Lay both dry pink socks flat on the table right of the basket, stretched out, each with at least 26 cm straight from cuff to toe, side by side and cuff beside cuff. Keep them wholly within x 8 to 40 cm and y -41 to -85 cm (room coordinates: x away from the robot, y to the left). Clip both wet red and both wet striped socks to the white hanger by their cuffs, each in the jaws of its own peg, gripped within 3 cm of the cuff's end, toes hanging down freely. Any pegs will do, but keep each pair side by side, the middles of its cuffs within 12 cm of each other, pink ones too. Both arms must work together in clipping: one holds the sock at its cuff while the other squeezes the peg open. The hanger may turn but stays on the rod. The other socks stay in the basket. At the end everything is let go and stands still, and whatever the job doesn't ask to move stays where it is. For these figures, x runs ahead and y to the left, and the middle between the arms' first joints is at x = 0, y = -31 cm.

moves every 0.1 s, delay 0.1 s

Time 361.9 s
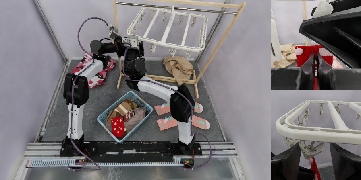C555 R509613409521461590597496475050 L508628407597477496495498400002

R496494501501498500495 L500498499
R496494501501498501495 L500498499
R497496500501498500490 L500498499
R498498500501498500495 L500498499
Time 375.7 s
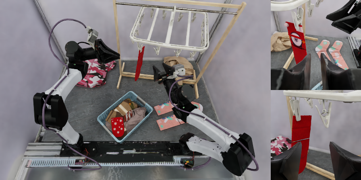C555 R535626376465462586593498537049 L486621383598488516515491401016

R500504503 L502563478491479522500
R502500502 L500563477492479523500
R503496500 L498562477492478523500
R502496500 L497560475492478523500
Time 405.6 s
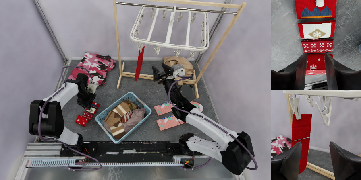C555 R535627377466462586593499537049 L433708359508598516592499461030

L515500541504497499500
L511499530503497499500
L509498525503497499500
L508497522503497499500
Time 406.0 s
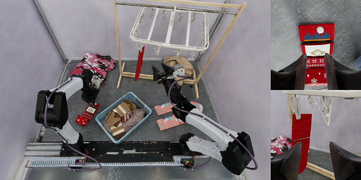C555 R535627377466462586593499537049 L436709368509598517592499461030

L509497522503497499500
L509498520502498499500
L508497517502498499500
L508497516502498499500
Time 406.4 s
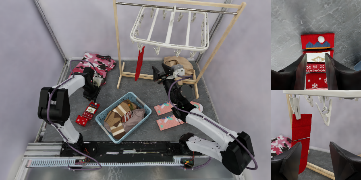C555 R535627377466462586593499537049 L437710373509598518592499462030

L508497515502498499500
L508497515
L508497515
L507497512
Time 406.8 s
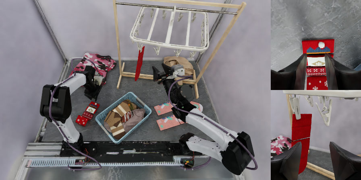C555 R535627377466462586593499537049 L438710376509598518592499462030

L506496509
L505496506
L505496506
L505496506
L505496506
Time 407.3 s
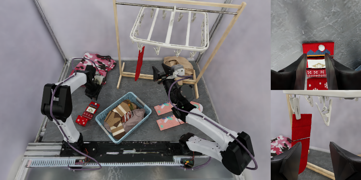C555 R535627377466462586593499537049 L439710377509598518592499462030

L504496505
L502498502
hold
hold
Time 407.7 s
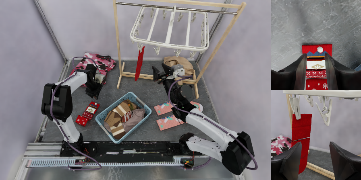C555 R535627377466462586593499537049 L440709378509598520593499463030

hold
L497506491500499501500
L495512483500498501500
L492517475500497501500
L491517470500497500500
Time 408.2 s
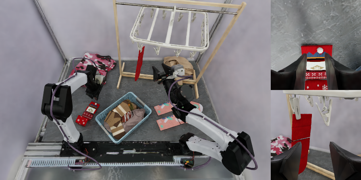C555 R535627377466462586593499537049 L440713374509598518593498464030

L493508481502497500500
L494507490504498500500
L494510495504498500500
L494511494
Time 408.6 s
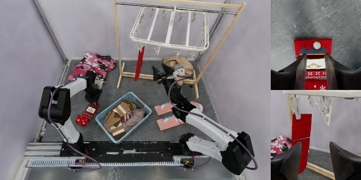C555 R535627377466462586593499537049 L439716370509598518594498465030

L494511494
L495509497
L495510497
L495509495
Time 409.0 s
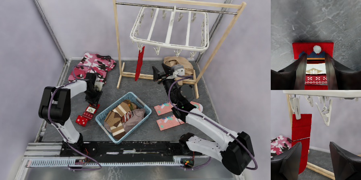C555 R535627377466462586593499537049 L439719369509598520594499465030

L494511493
L494514492
L493516490
L493517490
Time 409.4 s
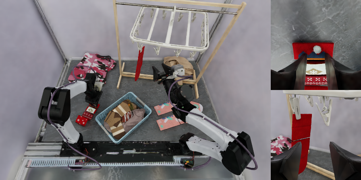C555 R535627377466462586593499537049 L439719369509597521594499465030

L493517490498499500495
L493517490497499501495
L493517490497499501495
L493517489497499501490
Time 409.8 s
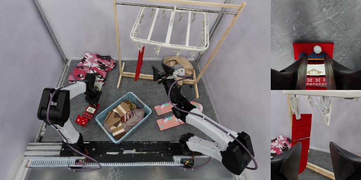C555 R535627377466462586593499537049 L439719370509597523594499466027

L493517489497499501495
L494517488496499501490
L493518487496499501490
L493517488496499501495
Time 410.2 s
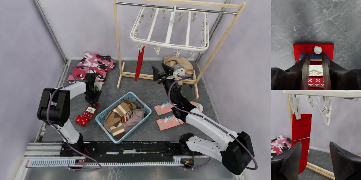C555 R535627377466462586593499537049 L439719370510597524594499466015

L493517487496500501493
L492517487495499502494
L493516487495500501495
L492516486495500502495
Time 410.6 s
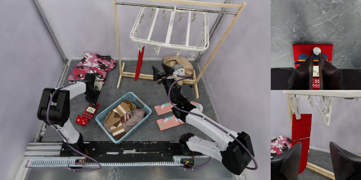C555 R535627377466462586593499537049 L439719370510597524594498466007

L492517486495500502495
L492516486495500502495
L493517485495500502500
L493516486495500502500
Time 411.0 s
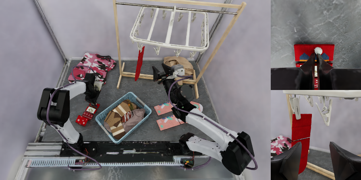C555 R535627377466462586593499537049 L439719371510596525594499467002

L493516486495500502500
L493516486495500502505
L493516486495500502500
L493516486495500502500
L493516486495500502500
L493516486495500502500
L493516486495500502500
L493516485495500502500
L493516486495500502500
L494507487495500502500
L494498488495500502500
L495485489498500501500
L496472489501500500500
L498458489509500497500
L500446493518500495500
L502441496524500493500
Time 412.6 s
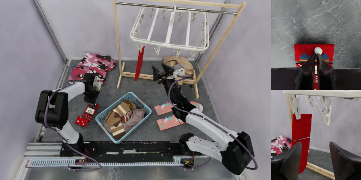C555 R535627377466462586593499537049 L438711369510595530594500467002

L504446492524501492500
L506452492523501491500
L507454494523502490500
L508452498523503489500
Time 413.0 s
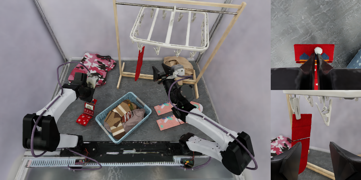C555 R535627377466462586593499537049 L438695366517584551594501467002

L509448502524505489500
L508461504518505491500
L509461506517507491500
L509458508518509491500
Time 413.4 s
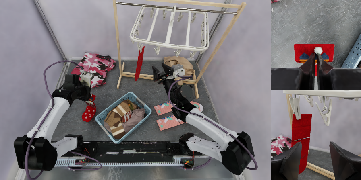C555 R535627377466462586593499537049 L440684366524572565594499466002

L508460508517508492500
R501499505500499500500 L509448510521510492500
R502497509 L511440513523512492500
R501497510 L510442513522512493500
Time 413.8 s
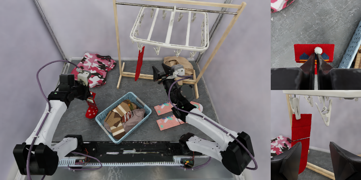C555 R536627378466462586593499536049 L441676367533563570592494462002

R499494512501497500500 L510438513524512493500
R498489511501495501500 L512437511524513493500
R499487510502495502500 L511442509522512494500
R498486509502495502500 L511438510524513494500
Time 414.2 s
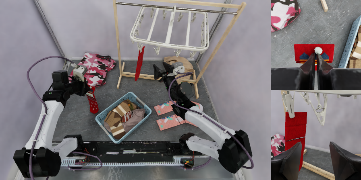C555 R537627382466463586593498536049 L442665370542550575589492455002

R496488508501494502500 L511440509524512494500
R497489509501495502500 L510442507523512494500
R497490506501496502500 L509450505520510496500
R497491505501496501500 L509453503518509497500
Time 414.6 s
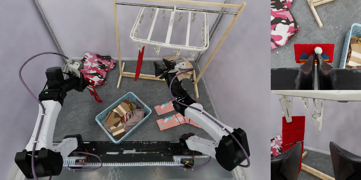C555 R538626385464463586592499539049 L444655373551537578585493448002

R497490504501496501500 L508457502517508497500
R499489504502497501500 L507458501516507497500
R499490504501497502500 L505460501515506497500
R498493503 L505462501513506497500
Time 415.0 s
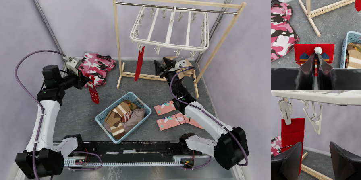C555 R537625387462463585592498540049 L445649374555529578583494444002

R498493503 L505464500513505498500
R499492503 L505466500512505498500
R499491503 L505468500512505498500
R500490503 L504469499511505498500
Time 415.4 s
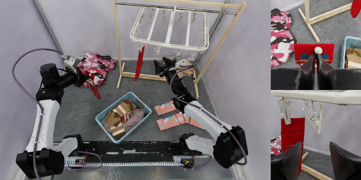C555 R537626388461464585591499541049 L446645374558524578581495442002

R499491502 L503472499510504499500
R499492501 L503475498509503499500
R499493501 L503478498508503500500
R499493500 L503479498507502500500
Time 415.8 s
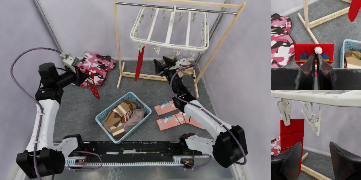C555 R537625388461463585591499541049 L446643375559521578580495441002

R499493500 L503480498507502500500
R500493500 L503480498507502500500
R500495500 L502482498507502500500
R500498500 L502487497505502500500
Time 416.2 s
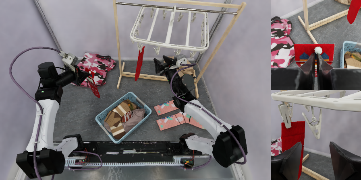C555 R537623388461462584591500542049 L446640375560518578580497439002

L501492497503501501500
L500497498
hold
L499504500
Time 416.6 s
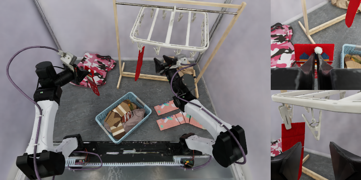C555 R537623388461462584591500542049 L447637374561515578579499438002

L499504501
L499504500
L499504501
L499504501
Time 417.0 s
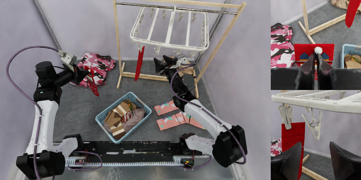C555 R537623388461462584591500542049 L447637374561515578579499438002

L499504500
L499504500
L499504501
L499503501
L499502501
hold
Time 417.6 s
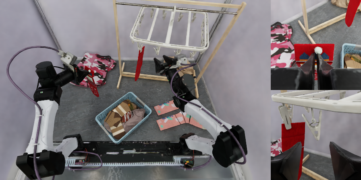C555 R537623388461462584591500542049 L447638374561516578579499438002

hold
hold
L515499499502502498500
L530497498503504497500
L543496497504506495500
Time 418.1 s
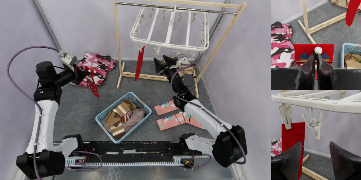C555 R537623388461462584591500542049 L448638374561516577578500438002

L537496497504505495500
L534495499504503494500
L534495501504502494500
L542495500505504493500
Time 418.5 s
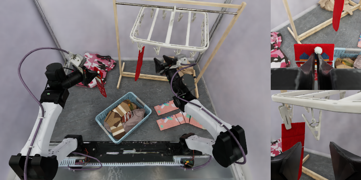C555 R537623388461462584591500542049 L461637372568512572573500432002

L535496499504504493500
L532494501504502493500
L534493502505502493500
L542493502505503492500
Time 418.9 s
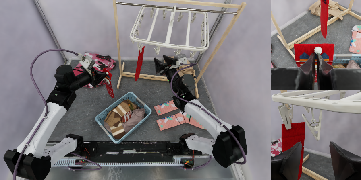C555 R537623388461462584591500542049 L473636370573507568568500427002

L536496501504503493500
L533495503504502493500
L534492502505502492500
L543491500505504492500
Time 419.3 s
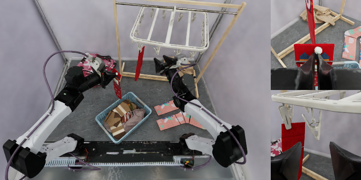C555 R537623388461462584591500542049 L484636369577502563563500423002

L536494499504504492500
L535494501504503492500
L535491502505502491500
L543489501506504491500
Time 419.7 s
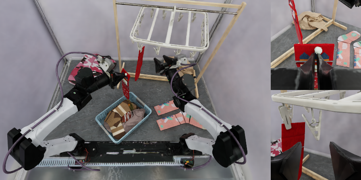C555 R537623388461462584591500542049 L496635368581497559559501419002

L536491499505504492500
L533488504505502491500
L534481508506501490500
L539479510507502489500
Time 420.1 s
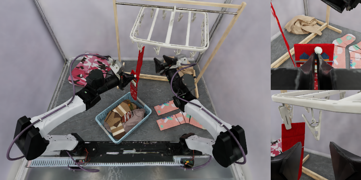C555 R537623388461462584591500542049 L508638369584495554555501416002

L544479514507502489500
L541477518507501488500
L536474519507500488500
L536473520507499488500
